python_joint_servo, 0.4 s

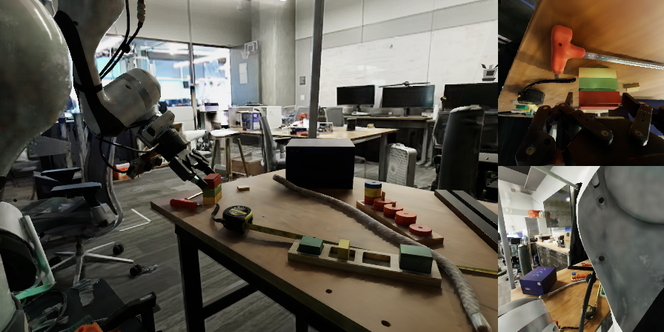R joints 54 29 -3 -112 -51 118 135, 478 343 48, 45 -55 -71, 77 64 0, 80. Camera 61 -304 257, 63 75 -21, 76 -65 -3
arm.servo_j([0.944, 0.505, -0.059, -1.948, -0.889, 2.059, 2.359])
arm.gripper.move(0.080)

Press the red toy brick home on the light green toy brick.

arm.servo_j([0.805, 0.259, -0.046, -2.219, -0.950, 2.474, 1.981])
